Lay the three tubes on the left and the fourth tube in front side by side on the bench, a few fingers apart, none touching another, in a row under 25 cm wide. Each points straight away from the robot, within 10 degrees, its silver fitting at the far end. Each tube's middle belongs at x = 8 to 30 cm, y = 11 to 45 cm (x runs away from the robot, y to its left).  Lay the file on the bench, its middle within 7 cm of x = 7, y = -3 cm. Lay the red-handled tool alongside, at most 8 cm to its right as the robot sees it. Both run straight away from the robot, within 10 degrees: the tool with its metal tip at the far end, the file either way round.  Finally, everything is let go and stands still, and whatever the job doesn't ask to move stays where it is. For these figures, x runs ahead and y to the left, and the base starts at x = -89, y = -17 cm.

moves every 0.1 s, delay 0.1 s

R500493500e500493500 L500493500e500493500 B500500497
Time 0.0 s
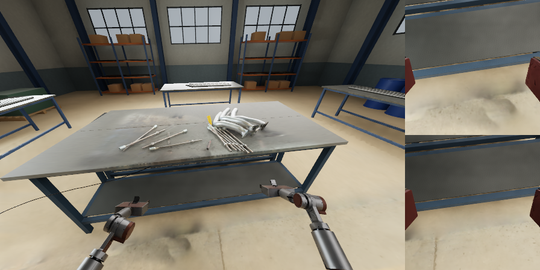C531 R609694397499566575600501501084e615657259 L396708377497567574600504500085e394659239 E500532

R499488499e499486499 L500489499e501486500
R499484499e499483499 L500486499e501482500
R499483500e500483500 L500485499e500483500
R499484500e500483500 L500485498e500483499
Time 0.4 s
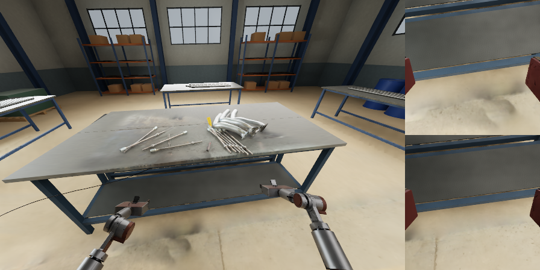C531 R608695398500566575600501500084e612659260 L394709381498567574600504499085e390661242 E500532

R500484499e500482499 L501485499e501482499
R500483499e500482499 L500484499e501482500
R499483499e499483499 L500484499e500482500
R499484499e499483500 L500485499e500483500
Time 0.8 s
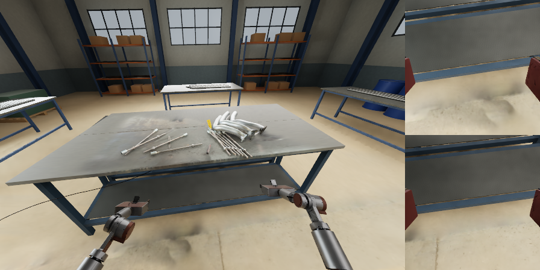C532 R609694396500566575600501499084e612658258 L395708380498567574600504499085e391661241 E500532

R500484500e500482500 L501485499e501482500
R500484500e500482500 L501485499e501482500
R499483499e500483500 L500484499e501482500
R499483499e499483500 L500484499e500483500
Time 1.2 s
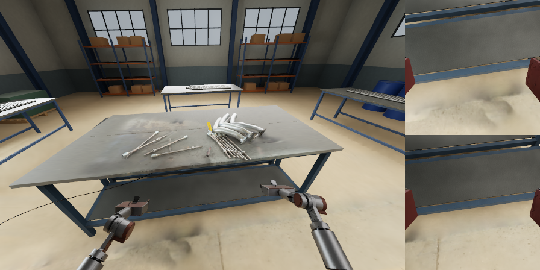C531 R607693398501566575600501498084e608657260 L392706385499567574600504497085e386659247 E500532

R499484500e499483500 L500485499e500482500
R499484500e500482500 L500485499e501482500
R500483499e500482499 L500485499e501482500
R500483499e500483499 L500485499e501483500
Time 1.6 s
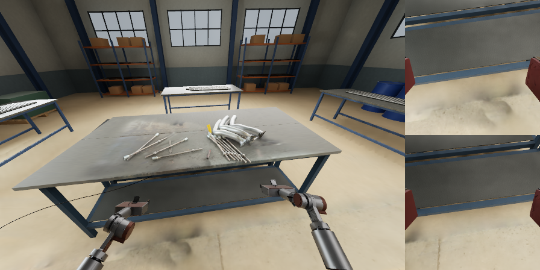C531 R604692394501566575600501498084e606656256 L390706380499567574600504498085e384658242 E500532

R499484499e500483500 L500484499e500483500
R499484499e500483500 L501484499e500482500
R499488500e499487500 L501490499e501487500
R500495500e499494500 L500497499e501494500
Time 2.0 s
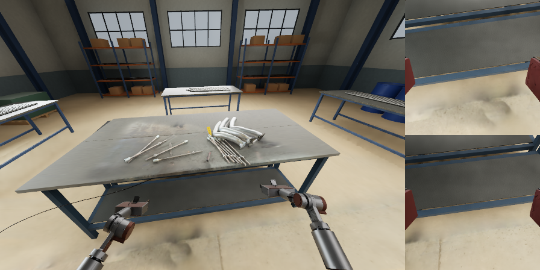C531 R609696393500566575600501500084e613661255 L395710375498567574600504499085e391663237 E500532

Re500497499 Le501497499
Re500497499 Le501497499
Re499497499 Le500497500
Re499497499 Le500497500
L500501499
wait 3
R501492493498500500500 L499491498498500500500
R502485487496500500500 L496483496496500500500
R504474477492500500500 L493468494493500500500
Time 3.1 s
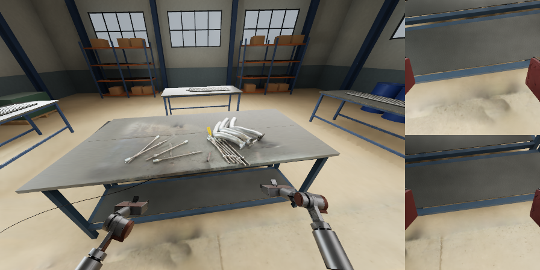C531 R609695391499568573600501500084e614661255 L395709374498569572600504500085e390663238 E500532

R506464468489500500500 L491456492490500499500
R508456464488500499500 L489447492488500499500
R508453460487500499500 L487442491487500500500
R508453459486500499500 L487440491488500499500
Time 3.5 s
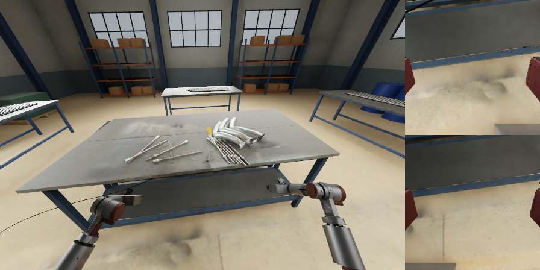C531 R612677373500581558600500499084e618658261 L390687369498582558600503500085e382660253 E500532

R508452460487499499500 L488440491487500499500
R508455464488499500500 L489445492488499499500
R508459466489500500500 L489449494490499499500
R505469475492500499500 L492462496493500499500
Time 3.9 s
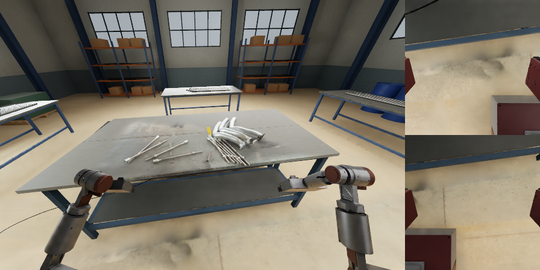C531 R615658356500591541600500500084e623652273 L385664365499591541600501500085e377652274 E500532

R503479485495500499500 L495474498496500499500e506487526
R502489493 L498487499e508494514
R501497499 L501496500
hold
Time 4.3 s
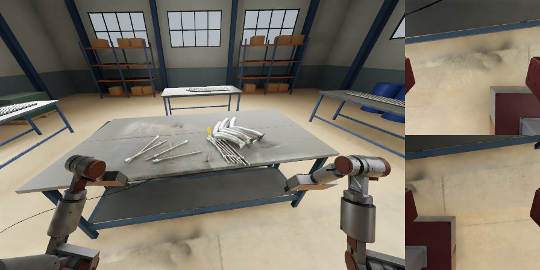C531 R616652353501593537600499500084e625649280 L383657365500592538600500500085e377648283 E500533

hold
E500613
E500613
E500565
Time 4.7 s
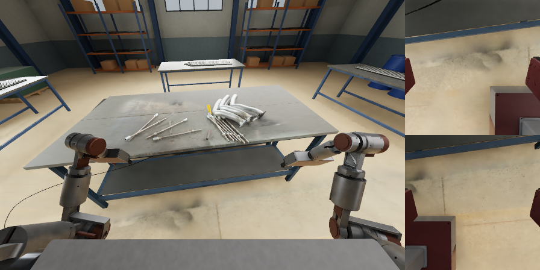C541 R614653355501593537600499500084e623650282 L381658367500592538600500500085e375649285 E500545

E500515
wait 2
B505502500
B509503500
B514504500
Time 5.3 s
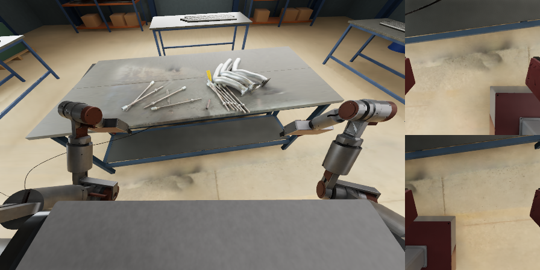C554 R613641351501593537600499501084e623638279 L380646361500592538600500501085e375637280 E500554

B518506500
B519506500
B520507500
B520506500
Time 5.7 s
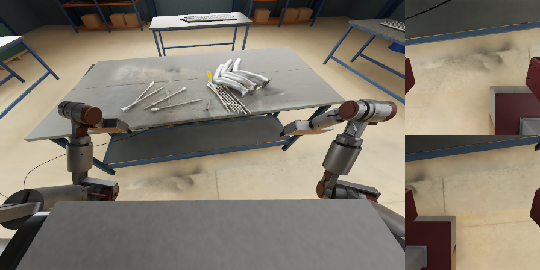C554 R613645354501593537600499500084e622641282 L380650366500592538600500500085e375640284 E500554

B519506500
B519506500
B519507500
B519507500
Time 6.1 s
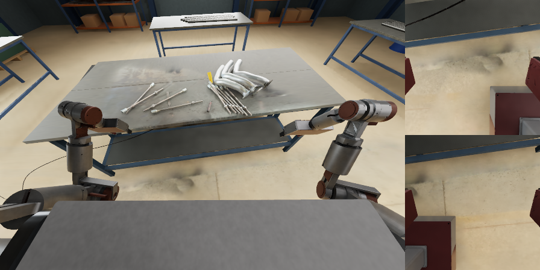C554 R614644357501593537600499500084e624640284 L382649368500592538600500501085e376639286 E500554

B520507500
B520507500
B520506500
B520506500
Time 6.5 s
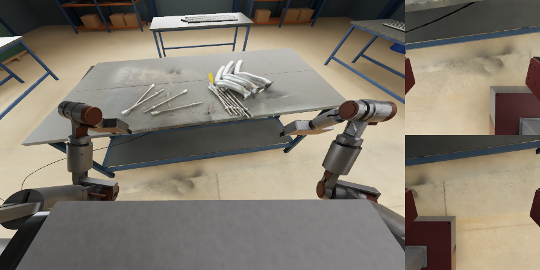C554 R613645353501593537600499500084e623641280 L381650364500592538600500500085e375640282 E500554

B519506500
B519507500
B519507500
B519507500
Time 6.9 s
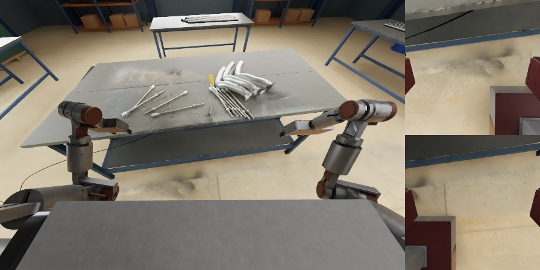C554 R614644357501593537600499501084e624640284 L381648367500592538600500501085e376639285 E500554

B520506500
B520506500
B520506500
B520507500
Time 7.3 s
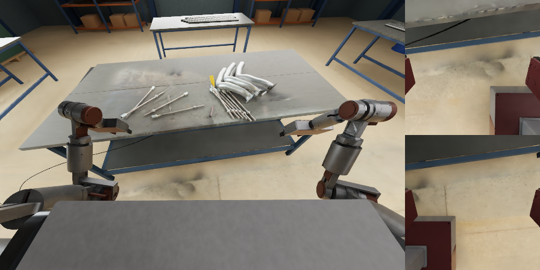C555 R613645350501593537600499500084e622641277 L381649362500592538600500500085e375640281 E500554

B519507500
B519507500
B519506500
B519506500
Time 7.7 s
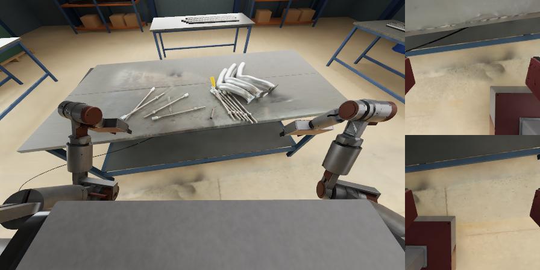C554 R615644350501593537600499500084e624640277 L382648361500592538600500500085e377639279 E500554

B520506500
B520507500
B520507500
B520507500
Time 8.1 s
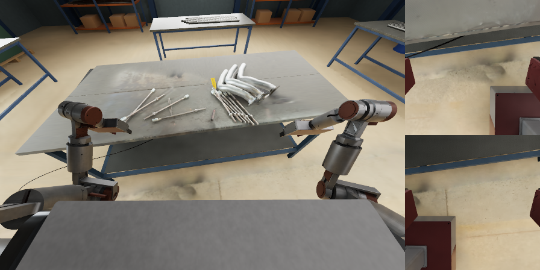C554 R614645355501593537600499501084e624642282 L381650365500592538600500501085e376641283 E500554

B519506500
B519506500
B519506500
B519507500
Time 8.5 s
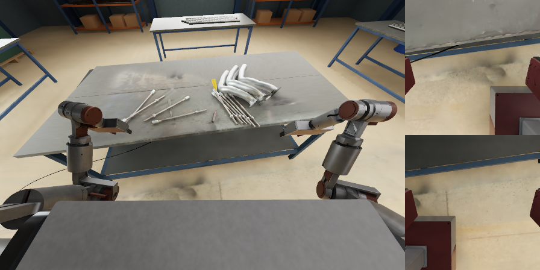C554 R613645354501593537600499500084e622641282 L380650365500592538600500501085e375640283 E500554

B520507500
B520507500
B520507500
B520506500
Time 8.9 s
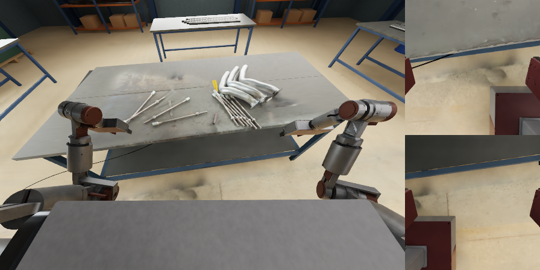C553 R613644355501593537600499499084e622641282 L380649368500592538600500500085e374640286 E500554

B519506500
B519506500
B519506500
B519507500
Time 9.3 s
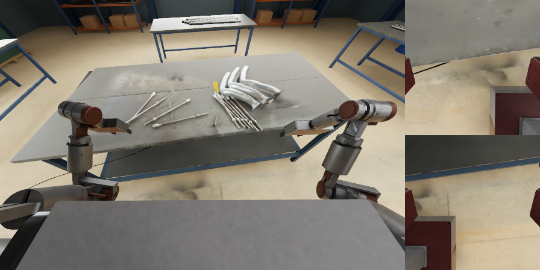C554 R614644356501593537600499500084e623640284 L381648368500592538600500500085e375639286 E500554

B519507500
B520507500
B520507500
B520506500
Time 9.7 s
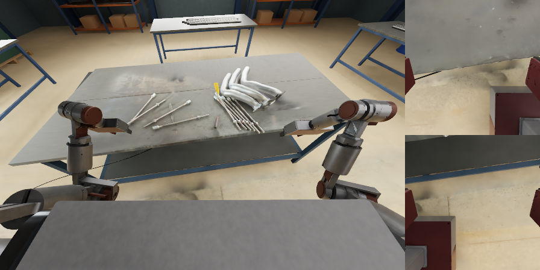C554 R612645356501593537600499501084e623642284 L380650365499592538600500501085e375641283 E500554

B520506500
B519506500
B519506500
B519507500
